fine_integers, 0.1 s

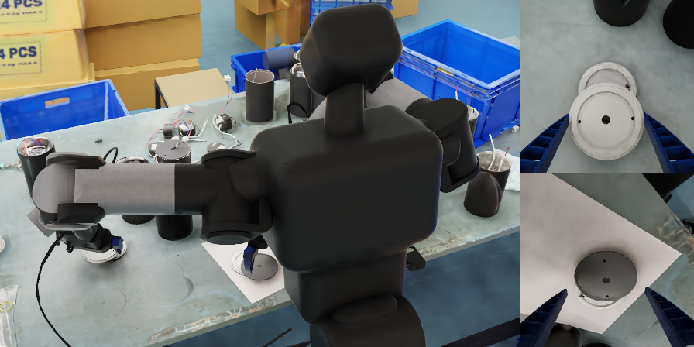R 234 80 47, 11 10 -99, -69 73 0, 102. L 390 448 44, 41 -24 -88, -51 -86 0, 93. Camera -860 464 1163, 76 -27 -60, -33 -94 0
23443,8017,4729,-11090,27925,830,10183,39022,44759,4438,28292,-7679,7109,9321

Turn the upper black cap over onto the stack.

23457,8025,4277,-11103,27905,844,10220,40039,44171,4128,28279,-7657,7112,8280
